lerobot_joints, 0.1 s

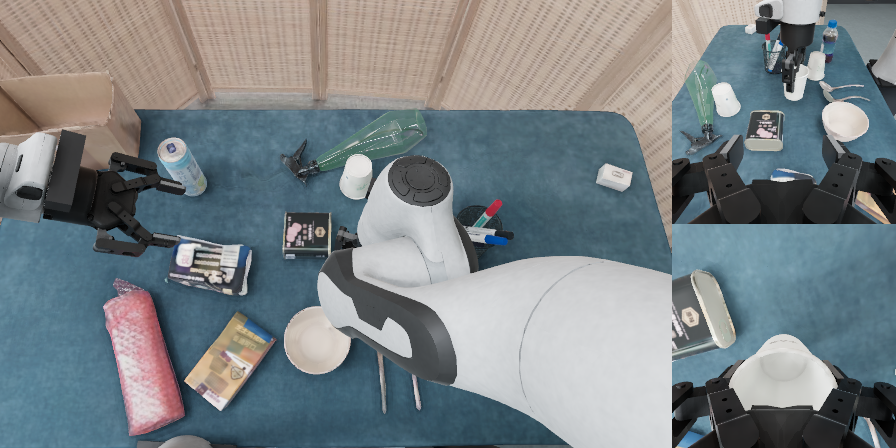R joints 0 -2 28 -154 11 155 -12, 375 -49 100, 1 8 -100, -25 -97 -8, 64. L joints 2 -15 25 -146 -45 103 89, 381 248 262, 7 -82 -57, -100 -8 -1, 70. Camera 148 10 848, 37 0 -93, 5 -100 1
{"right_j1.pos": 0.0, "right_j2.pos": -1.6, "right_j3.pos": 27.6, "right_j4.pos": -153.8, "right_j5.pos": 10.5, "right_j6.pos": 154.7, "right_j7.pos": -12.1, "right_grip.pos": 75, "left_j1.pos": 1.9, "left_j2.pos": -14.5, "left_j3.pos": 24.8, "left_j4.pos": -146.3, "left_j5.pos": -45.5, "left_j6.pos": 103.0, "left_j7.pos": 89.1, "left_grip.pos": 83}

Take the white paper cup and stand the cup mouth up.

{"right_j1.pos": -0.8, "right_j2.pos": 1.8, "right_j3.pos": 27.8, "right_j4.pos": -152.7, "right_j5.pos": -1.0, "right_j6.pos": 154.6, "right_j7.pos": -1.5, "right_grip.pos": 75, "left_j1.pos": 1.9, "left_j2.pos": -14.5, "left_j3.pos": 24.8, "left_j4.pos": -146.3, "left_j5.pos": -45.5, "left_j6.pos": 103.0, "left_j7.pos": 89.1, "left_grip.pos": 83}
